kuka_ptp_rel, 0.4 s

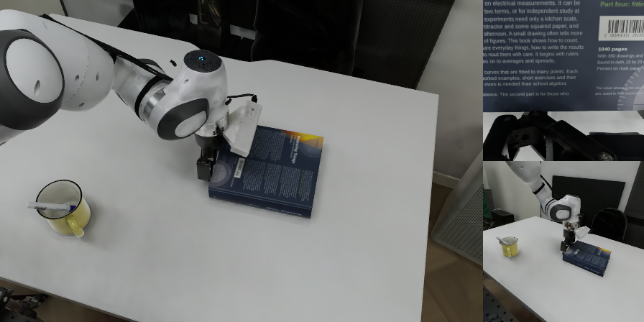R joints 32 62 -32 -98 53 144 -125, 629 -2 5, 0 -1 -100, -100 -8 0, 89. Camera 53 -264 931, 54 18 -82, 31 -95 0

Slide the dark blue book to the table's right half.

PTP_REL {A1 -5.14, A2 0.64, A3 -0.55, A4 0.88, A5 -0.07, A6 -0.79, A7 -3.71}
